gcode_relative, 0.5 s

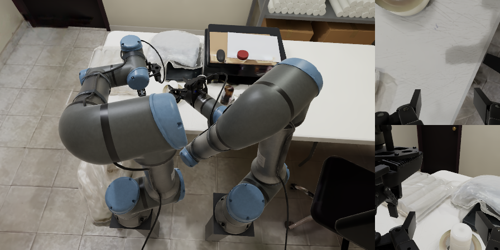R 479 61 236, 74 62 -25, 64 -77 0, 72. L 466 221 135, 0 1 -100, -93 -36 0, 64. Camera -181 -4 972, 52 1 -85, 5 -100 2

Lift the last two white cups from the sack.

T2 G91 G1 X-94.2 Y95.7 Z-3.0 A0.0 B0.0 C-14.4 S63.6
